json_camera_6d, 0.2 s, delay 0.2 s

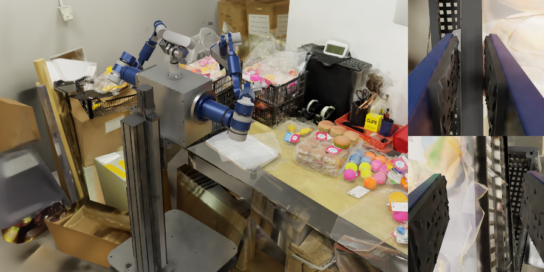R 112 -349 2706, 7 35 93, 69 66 -30, 37. L -112 -410 2890, 42 57 70, 74 24 -63, 13. Base. Camera 1595, 0 -84 -54
{"right": {"position": [0.112, -0.349, 2.706], "rotation": [0.721, -0.665, 0.196, 0.689, 0.658, -0.304], "gripper": 0.037}, "left": {"position": [-0.112, -0.410, 2.890], "rotation": [0.531, -0.784, 0.322, 0.737, 0.239, -0.633], "gripper": 0.013}, "base": [0.000, 0.000, 0.000]}

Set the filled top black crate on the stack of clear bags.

{"right": {"position": [0.110, -0.333, 2.735], "rotation": [0.722, -0.664, 0.193, 0.688, 0.659, -0.304], "gripper": 0.030}, "left": {"position": [-0.112, -0.410, 2.890], "rotation": [0.531, -0.784, 0.322, 0.737, 0.239, -0.633], "gripper": 0.000}, "base": [0.000, 0.000, 0.000]}
